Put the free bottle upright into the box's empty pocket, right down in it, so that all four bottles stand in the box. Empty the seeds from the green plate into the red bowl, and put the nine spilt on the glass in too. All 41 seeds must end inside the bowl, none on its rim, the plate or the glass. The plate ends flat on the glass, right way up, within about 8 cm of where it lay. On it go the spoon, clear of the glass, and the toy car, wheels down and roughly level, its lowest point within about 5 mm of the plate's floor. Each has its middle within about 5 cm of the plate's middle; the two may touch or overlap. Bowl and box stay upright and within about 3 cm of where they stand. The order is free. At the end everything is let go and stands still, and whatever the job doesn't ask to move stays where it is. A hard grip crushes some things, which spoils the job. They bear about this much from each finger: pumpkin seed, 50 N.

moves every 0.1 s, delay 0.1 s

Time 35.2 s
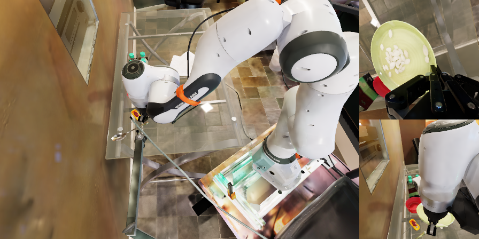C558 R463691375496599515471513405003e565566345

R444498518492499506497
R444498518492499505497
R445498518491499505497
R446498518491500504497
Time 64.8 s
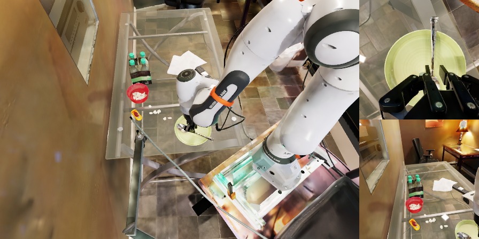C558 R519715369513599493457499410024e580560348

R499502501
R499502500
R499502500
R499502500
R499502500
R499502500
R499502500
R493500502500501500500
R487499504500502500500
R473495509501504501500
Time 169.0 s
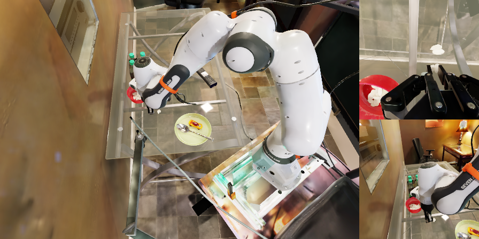C558 R462726404497600501516501401025e548586368

R500500498500500500508
R500499496
R501499496
R501499496
R501499496
R501499496
R501499496
R501499496
R501495496
R501491496
R501489495499499498500
R502487494498499497500
R502487495498517497500
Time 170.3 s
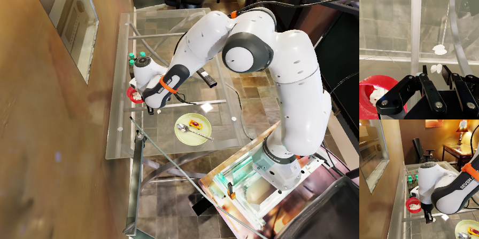C558 R463726404498600501516501401034e548586368

R501487495498535498500
R500487495499550499500
R500487495499556499500
R499487494499559499500
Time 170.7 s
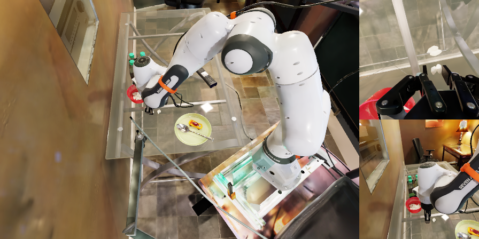C558 R463726404499600501475501403034e547586366

R499487494498560500500
R499487494498561500500
R499487494498561500500
R499487495498561500500
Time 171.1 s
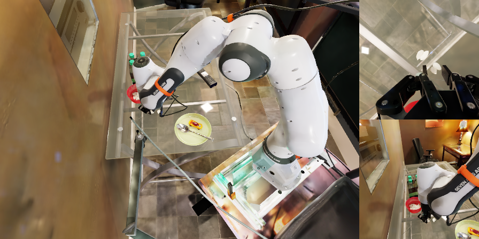C558 R463726404499600502429501430034e545586362

R499488494498561500500
R499488493498543500500
R499488493497525500500
R499488493497512500500
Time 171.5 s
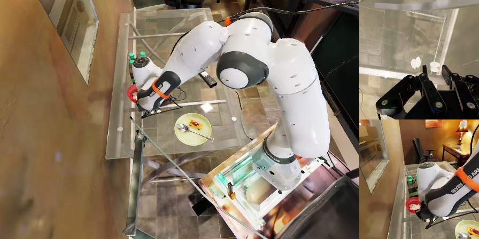C558 R463726404499600503403500478034e543587358

R500488494497507500500
R500488494497504499500
R500488493497503499500
R499489493497501500500
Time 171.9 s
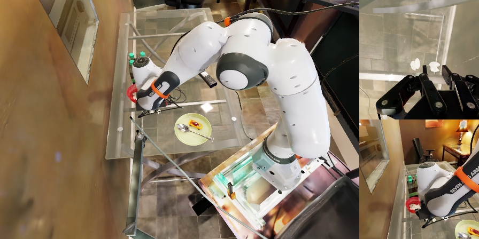C558 R463725404500600502402500483034e543586357

R500490494
R502492496
R503495498
R504497499
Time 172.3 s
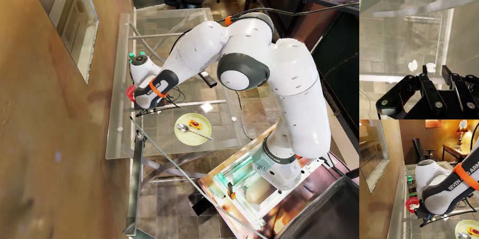C558 R462723403500600501401500484034e543586356

R504499499
R504501499
R503501499
R502501500
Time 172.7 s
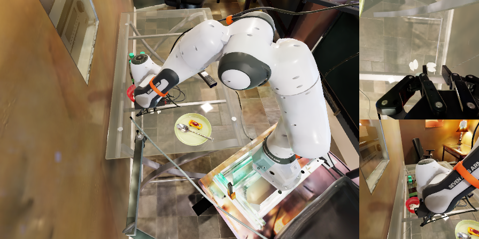C558 R463723402500600500401500483034e543585356

hold
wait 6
R499501501500503500500
R499501501500505500500
R499502501501511500500
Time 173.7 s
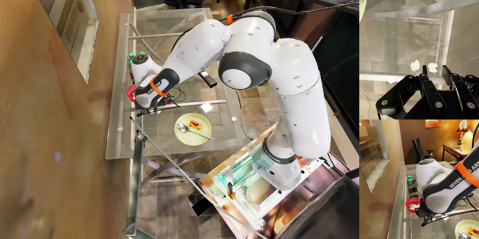C558 R463723402500600500401500484034e544585356

R499503501501516500500
R499504500501519500500
R499505500501520499500
R498506499501516499500
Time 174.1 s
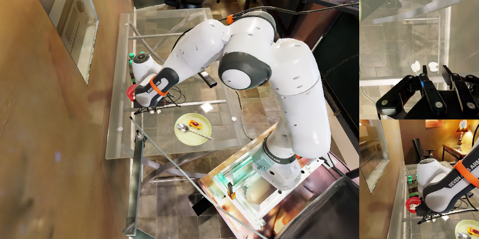C558 R463723403499600499400499497034e544585356

R497507499501512499500
R497509499501507499500
R497511500502505499500
R497512501502503499500
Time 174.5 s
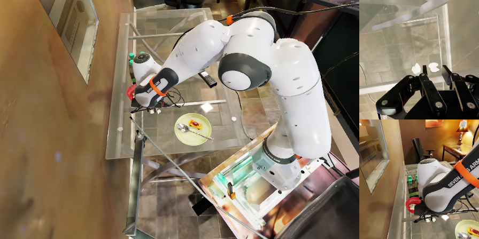C558 R463723403499600499400499507034e543585355

R497513501502503499500
R496513501502503499500
R496513501
R495511501
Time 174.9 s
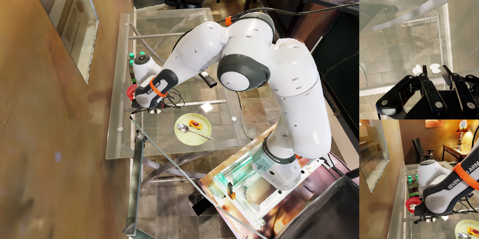C558 R464724403500600499400500508034e543586355

R495510501
R495508501
R494507501
R494507501
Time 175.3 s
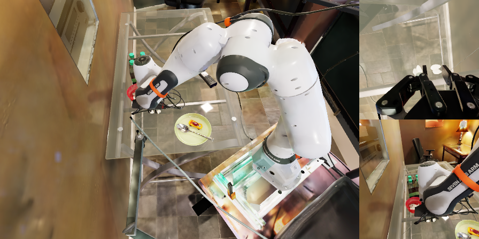C558 R464725403500600499400500508034e542586355

R494507501
R495507501
R495505501
R496503502
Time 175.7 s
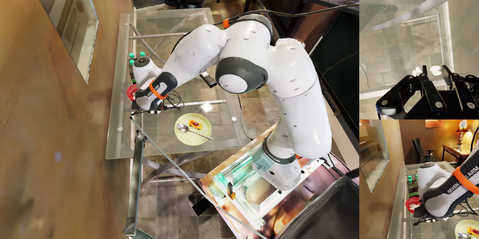C558 R463726402500600501400500510034e542587355

R497503502
R499503502
R500503501
R501503500
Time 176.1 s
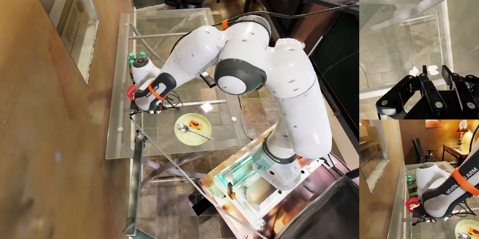C558 R462726403500600501400500510034e541587354

R501503500
R502503500
R502503500
R502503500
R502503500
R502503500
R502503500
R502503500499499500466
R502503500499499500466
R502503500499499500468
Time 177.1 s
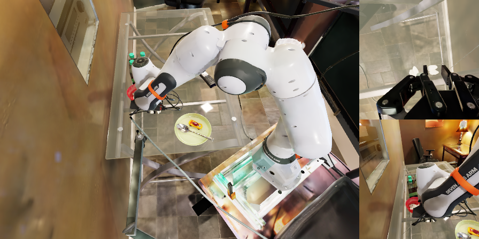C558 R462726403500600501401500510022e541587355

R502501499499499500478
R502501498499499500483
R502501498499499500483
R502501498499499500483
R502501498
R502501498
R502501498
R502501498
R502498498
R502495498
R502487498
R502479498
R502467498
R502456498
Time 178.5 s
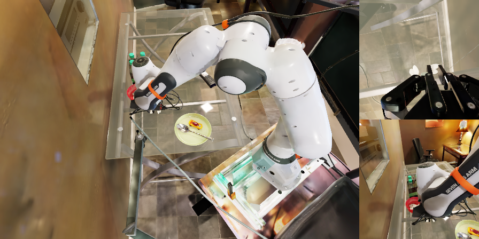C558 R462725403499600501401499510017e542587354

R504458497
R505465496
R507475495
R509482496
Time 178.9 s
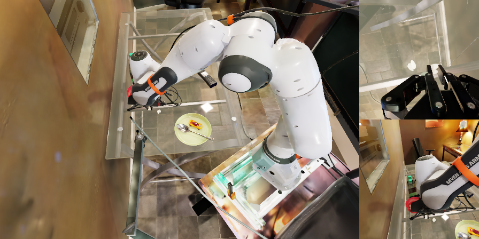C558 R461718404498600501401498511017e544584354

R509485496
R509486496
R508486496
R507489497
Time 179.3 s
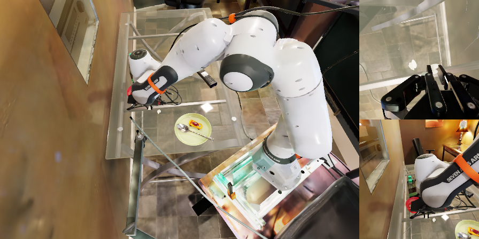C558 R461717403499600500400499509017e545583354

R506493497
R504497498
R502501499
R500502500
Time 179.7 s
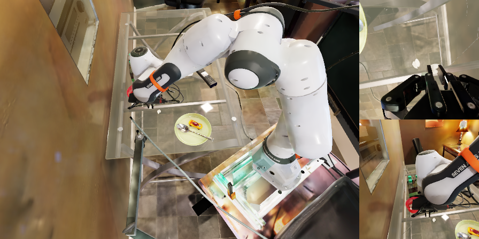C558 R463714402500600500400500509017e547581353

R499503501
R498502502
R497502502
R497501502
R497501502
R497501502
R497501502
R497501502
R494499505
R492496509501499500490
R484490519501496500490
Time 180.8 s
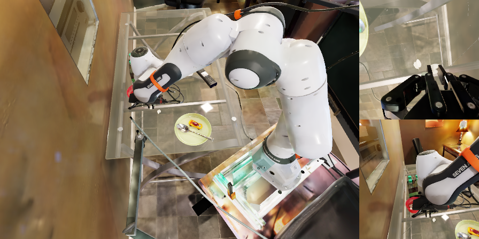C558 R463714403500600500400500509017e547581353

R478486528500494500490
R482489523499495499490
R479494529499493499490
R476499533498492498490
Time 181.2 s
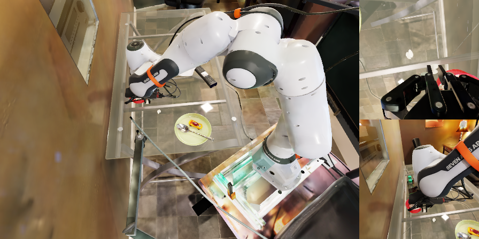C558 R458709409498600502400498506017e545583355

R474502534498491498490
R470507538498490498490
R468511539498490499490
R473512529498491499490
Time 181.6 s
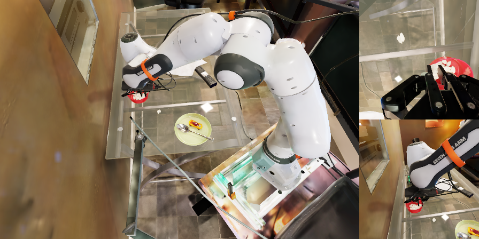C558 R451708420499600503400499499017e541589359

R477519522497492499490
R481525516497493499490
R485526510497494499490
R488525507497495500490
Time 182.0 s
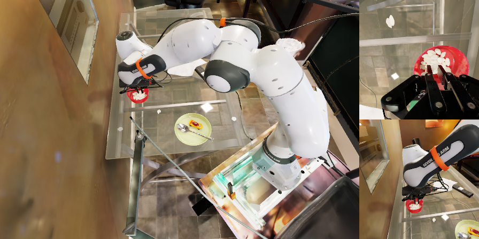C558 R447713426500600503400500494017e537597363

R492518503497496500490
R493510501496497500490
R494504500496497501515
R495502500496497501515
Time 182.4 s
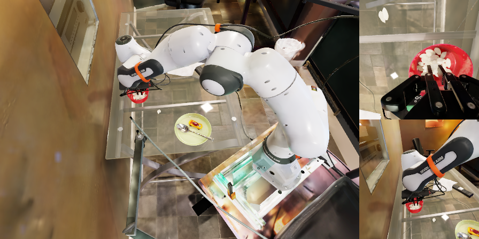C558 R445717427500600504400501493017e535601365

R497501499496498501515
R498502498496498500508
R498503498497498500500
R498503499
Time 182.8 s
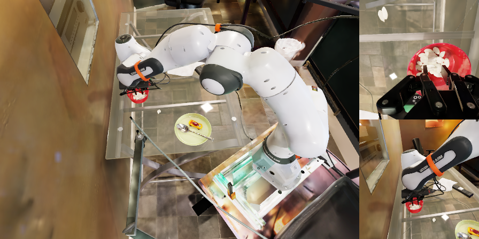C558 R445717427500600502400500491032e535602366

R498502499
R499501498
R499500498
R499499498
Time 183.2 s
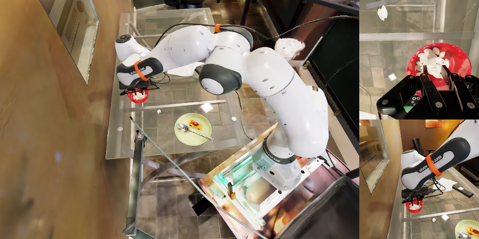C558 R445718427500600501400500490032e535603367

hold
R500494499
R501489500
R501480500
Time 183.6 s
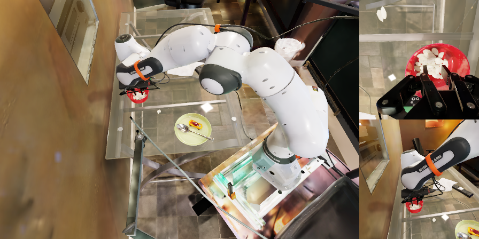C558 R444717427500600500400500490032e535603367

R502472500
R504474500
R506480500
R507488500
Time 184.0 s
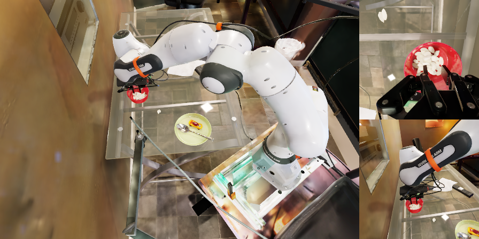C558 R443711427499600500401499490032e536602366

R508494500
R508496500
R508497500
R507497500
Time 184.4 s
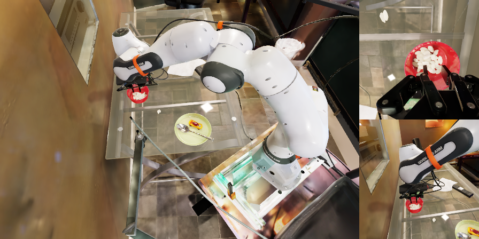C558 R443711427499600500400499490032e536601366

R507497499
R505497498
R503497498
R502498498
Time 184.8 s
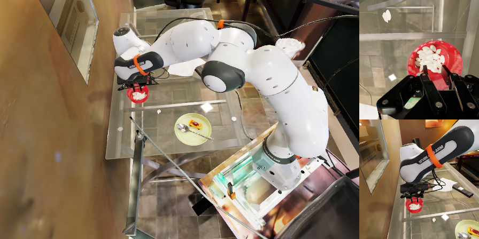C558 R444710427500600500400500491032e537600366

hold
hold
R499501502
R499501502
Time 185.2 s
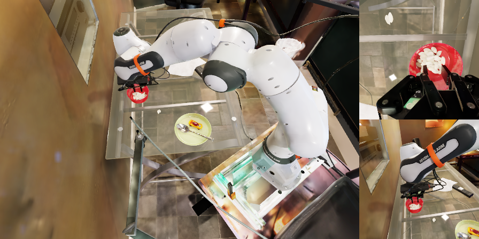C558 R445710426500600500400500490032e537599365

R498501502
R498501502
R498501502
R498501502
R498501502
R502501498
R506501494500499501500
R518501484500497500500
R529500475500495500500
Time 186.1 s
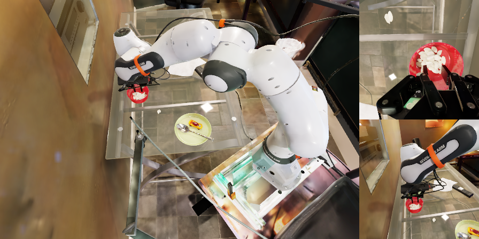C558 R445710426500600501401500490032e538598365

R528497475499495500500
R534496470499495500500
R537495468499494500500
R540497467499493500500
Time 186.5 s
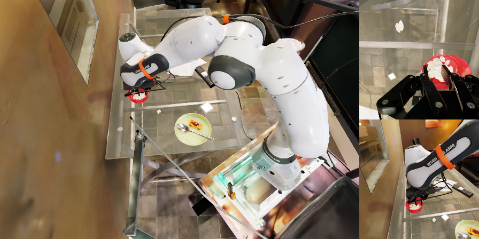C558 R453711419500600501401501485032e541591361

R541504466499493501500
R540510467499493501500
R536513469500494501500
R526509477500495501500
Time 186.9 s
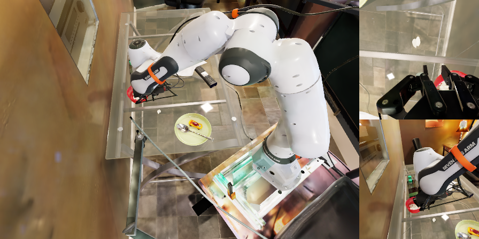C558 R464715411501600501402501478032e546584358

R519509481499496501500
R514509485499497501500
R511509488
R509509490
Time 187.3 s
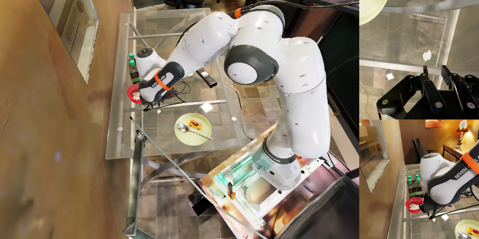C558 R469719407501600501403501476032e547582357

R506507491
R504505493499498501500
R503504493
R502504494
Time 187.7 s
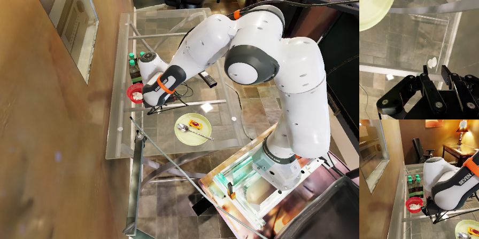C558 R472722405501600501403501474032e547581357

R502505494
R501504494
R500502496
R498500497
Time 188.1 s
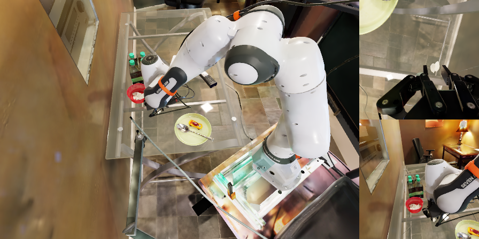C558 R473724404501600501404502474032e547581357

R497499498
R496498498
R496498498
R497498498
R498499499
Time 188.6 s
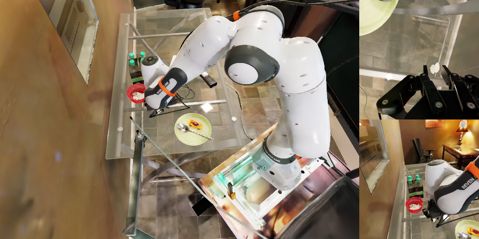C558 R473724403501600501404501473032e547581356

hold
hold
hold
hold
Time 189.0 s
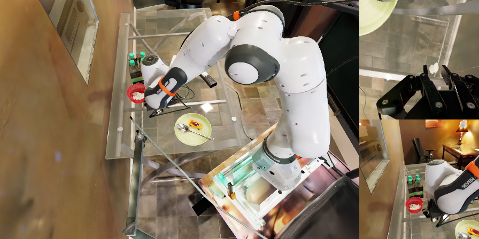C558 R473724403500600501404501473032e547581357

hold
hold
R499502499
R499504500
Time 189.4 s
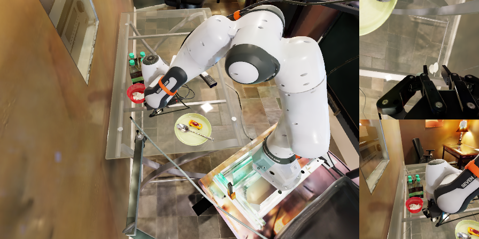C558 R473724403500600500404500474032e548581357

R500505500
R500507501
R500508501
R500510502
R500511502
R499512502
R499511502
